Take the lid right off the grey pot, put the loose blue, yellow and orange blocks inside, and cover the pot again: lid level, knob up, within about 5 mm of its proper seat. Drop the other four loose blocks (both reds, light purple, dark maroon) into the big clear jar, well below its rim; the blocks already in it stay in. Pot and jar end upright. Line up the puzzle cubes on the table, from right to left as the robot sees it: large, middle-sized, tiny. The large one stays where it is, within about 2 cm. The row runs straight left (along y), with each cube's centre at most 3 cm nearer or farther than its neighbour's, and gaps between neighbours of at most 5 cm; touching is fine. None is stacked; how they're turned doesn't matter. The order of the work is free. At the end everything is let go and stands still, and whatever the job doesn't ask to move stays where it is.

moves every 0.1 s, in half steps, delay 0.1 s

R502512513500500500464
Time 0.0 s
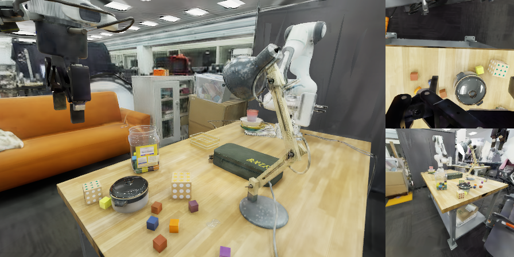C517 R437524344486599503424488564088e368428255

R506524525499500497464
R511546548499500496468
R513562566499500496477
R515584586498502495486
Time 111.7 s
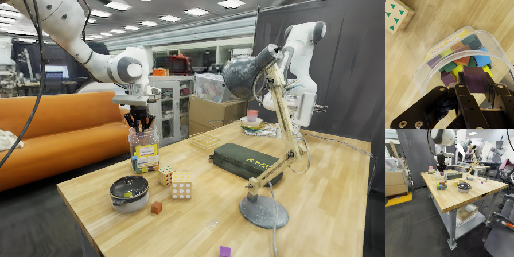C517 R444568448498600500402498519026e402462342

R501472498499506497513
R501474496499506497506
R500478494497504497500
R497482490
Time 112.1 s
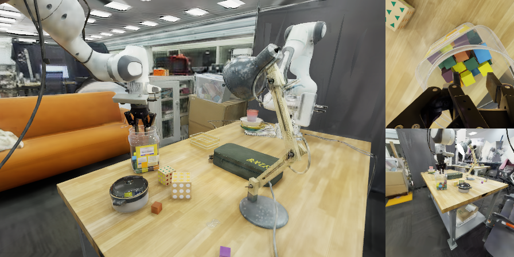C517 R445567449499600501402499520039e402462342

R495486490
R495490490
R496496492
R498500493
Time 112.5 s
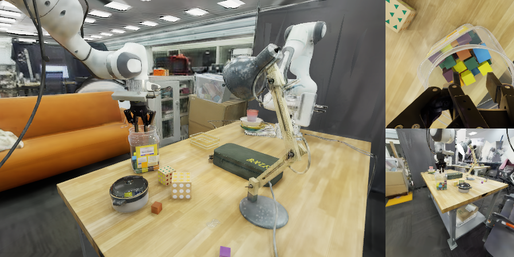C517 R444564448500600500402500521039e401461342

R500504494
R502504494
R501504496
hold
hold
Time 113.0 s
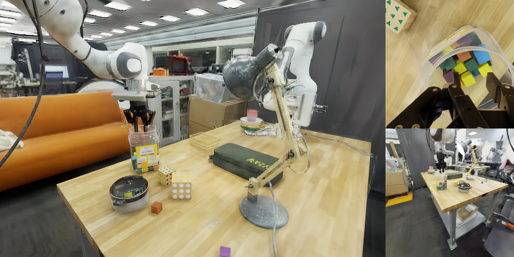C517 R444565448500600500402500521039e401461342

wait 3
R500480500
R500462500
R505442493
R510430482
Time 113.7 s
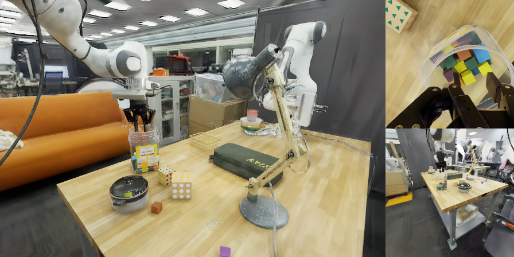C517 R444562448500600500402500521039e401460341

R525442458499500502517
R539460435499500502517
R558484406499498504513
R569498386
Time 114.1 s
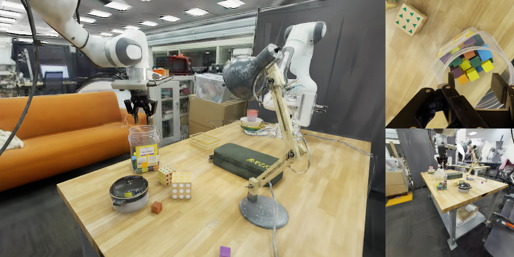C517 R449554443501600500403501523053e401454337

R580510375
R581516371503494503500
R579520371504494501500
R576522372506494502500
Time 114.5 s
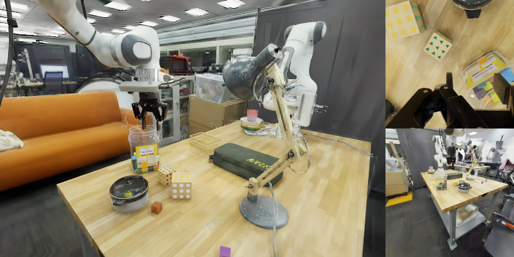C517 R462555424500600498403501523055e404448329

R576524374506494502500
R575526376506494502500
R576528380506494502500
R576530385506496502500
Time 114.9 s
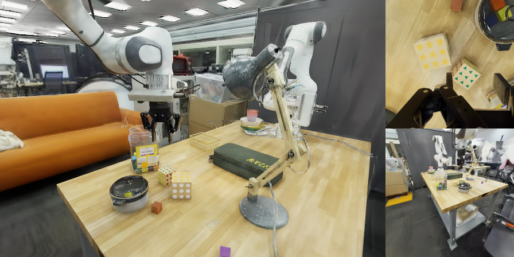C517 R476559403501600497403501522055e407443321

R577532387508496503500
R579534390508496503500
R582536393508494501500
R584538394508494501500
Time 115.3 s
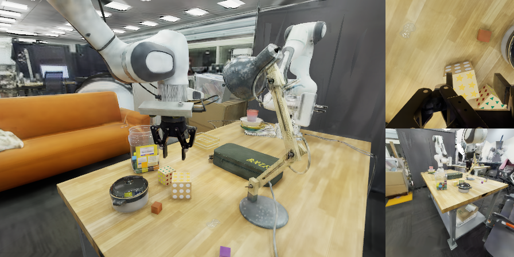C517 R490566381500600497402501522055e411441315

R585540396508496501500
R587544397508496501500
R590550400506496500500
R594558401506496500500
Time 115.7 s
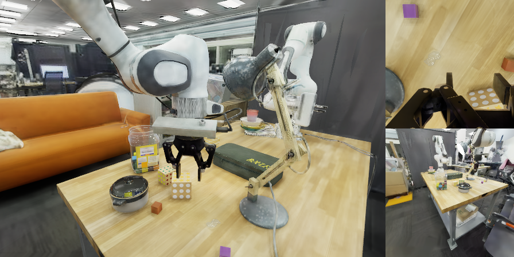C517 R500571364499600497402500522055e415441311

R593566410506496500500
R593570416506496500500
R586570430505496498500
R581568444505494498500
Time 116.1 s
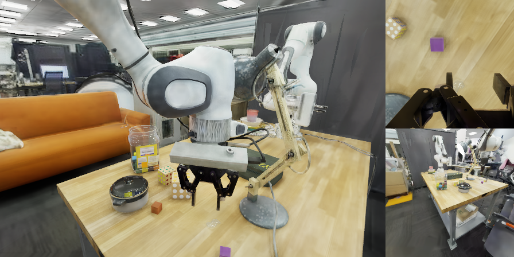C517 R510579345499600498402499522055e422444308

R571566467505494498500
R561564483507496498500
R549548504507496498500
R539534516507496498500
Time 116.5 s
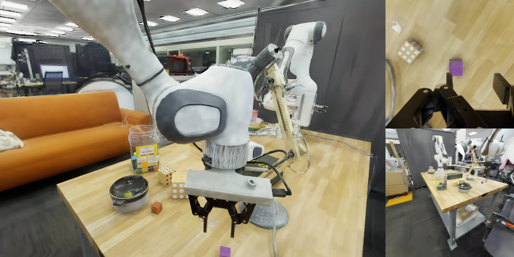C517 R517588335499600497402499521055e428449308

R534520525507496498500
R531512528507496498500
R529510525507498498500
R527510524507498498500
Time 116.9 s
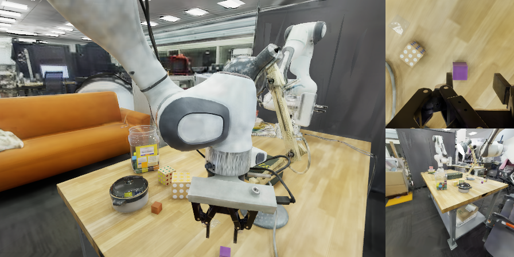C517 R518589336499600497402500520055e430450308

R523512519506498500500
R518510510
R511506504
R504502501
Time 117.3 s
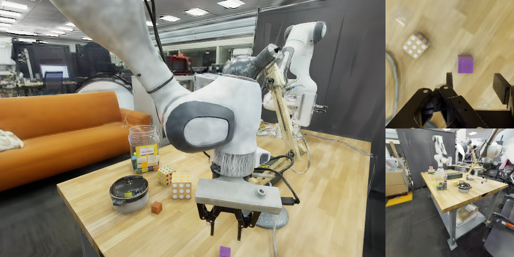C517 R520590338499600500402499519055e432452309

hold
R495496502
R496496501
R494496498
